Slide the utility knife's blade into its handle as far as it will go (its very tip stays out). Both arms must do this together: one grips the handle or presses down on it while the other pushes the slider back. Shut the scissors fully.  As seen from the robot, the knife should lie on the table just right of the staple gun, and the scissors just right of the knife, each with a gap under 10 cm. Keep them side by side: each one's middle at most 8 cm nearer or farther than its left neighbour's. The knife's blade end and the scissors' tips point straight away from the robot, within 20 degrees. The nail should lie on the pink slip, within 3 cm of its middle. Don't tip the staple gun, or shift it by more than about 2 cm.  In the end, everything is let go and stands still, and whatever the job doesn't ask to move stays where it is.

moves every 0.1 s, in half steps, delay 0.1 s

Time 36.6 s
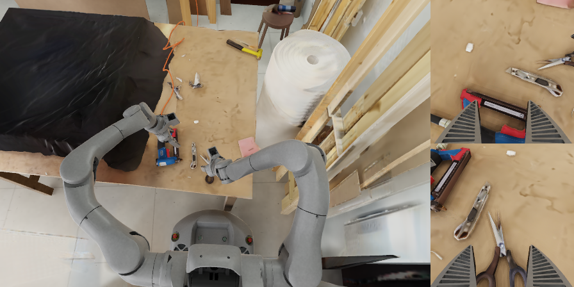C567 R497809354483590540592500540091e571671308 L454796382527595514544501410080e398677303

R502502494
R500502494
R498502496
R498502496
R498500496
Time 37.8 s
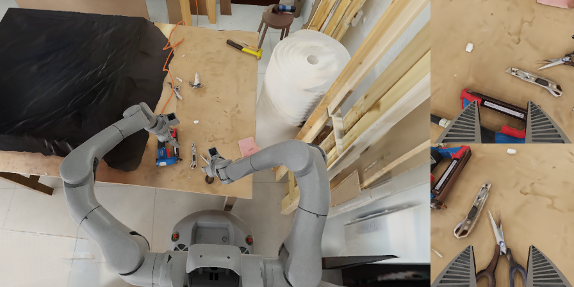C567 R497810353483590539591500541089e572672308 L454796382527595514544501410080e398677303

R508524498500498500492
R506516500500500500492
R502512502500500500492
R502512504502500500492
R504514504502500500492
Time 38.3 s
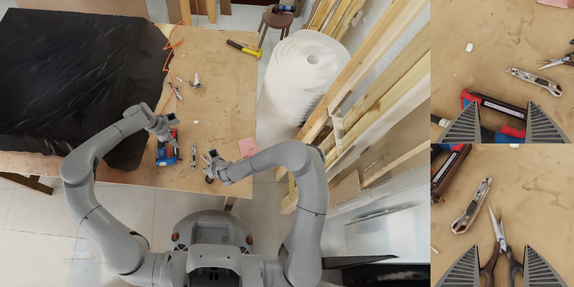C567 R498814352482591538591500543072e572674309 L454796382527595514544501410080e398677303

R504514504500502500493
R504510504
R502510502
R502510502
R504506504502500500495
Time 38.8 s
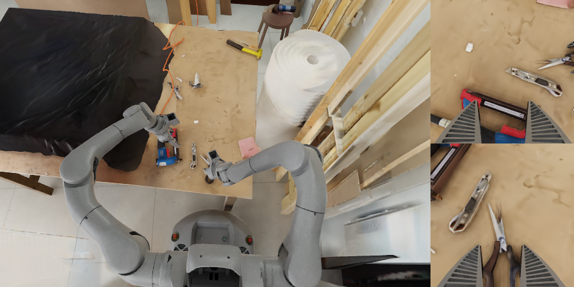C567 R498816352482591538591500542065e571676309 L454796382527595514544501410080e398677303

R504502506502500500495
R502502502500502500492
R502502502500502500492
R502500502500502500492
R502500502500502500492
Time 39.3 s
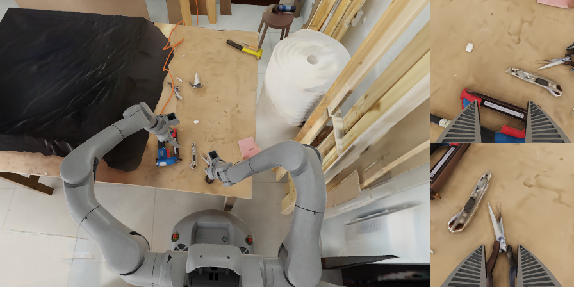C567 R498817352482591539590499543050e571677309 L454796382527595514544501410080e398677303

R502500502500502500492
R502500502500500500492
R502500502500500500492
R502500502500500500492
R500500500500500500492
